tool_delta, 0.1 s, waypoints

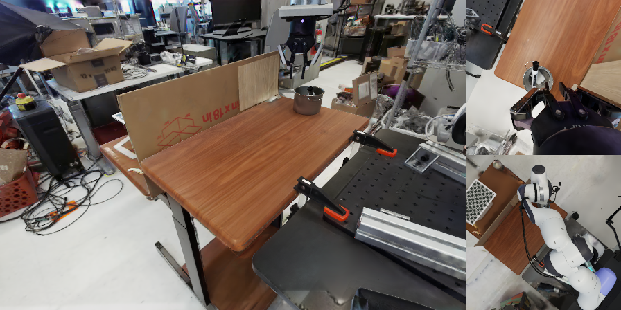R 196 212 744, -8 97 -25, -95 0 30, 31. Camera 326, -3 57 82, 100 5 0

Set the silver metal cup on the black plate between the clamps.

R497503521499501501499
